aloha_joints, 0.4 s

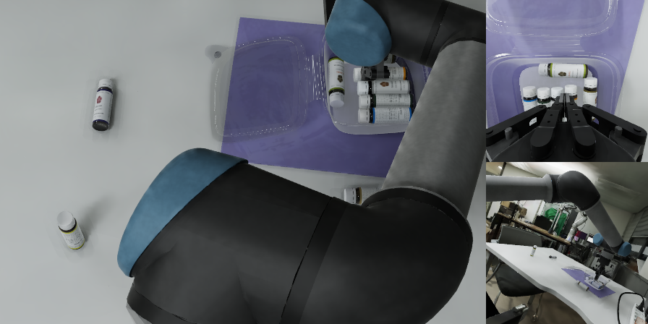R joints -203 -29 49 -111 -90 -114, 825 -212 47, 0 -1 -100, 100 2 0, 1. Camera 150 -34 1007, 48 0 -88, 1 -100 0
[-3.550, -0.503, 0.861, -1.936, -1.574, -1.994, 0.01]

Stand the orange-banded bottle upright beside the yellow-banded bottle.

[-3.564, -0.605, 1.027, -1.994, -1.573, -2.008, 0.00]
